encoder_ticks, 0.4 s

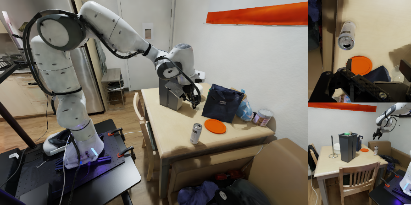R joints -8 2 -15 -123 7 142 -19, 572 -227 277, 28 -4 -96, 17 99 1, 87. Camera 68 -614 693, 45 70 -56, 84 -55 0
1961,2071,1878,649,2123,3665,1837,87

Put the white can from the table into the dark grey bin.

1935,2131,1861,644,2167,3737,1796,88
